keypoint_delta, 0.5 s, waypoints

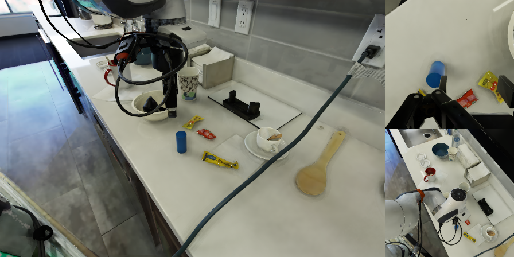R -56 282 429, -1 100 -2, -10 2 100, 63. Camera 393, 0 64 77, 100 0 0

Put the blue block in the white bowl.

R533502446492502507508499499
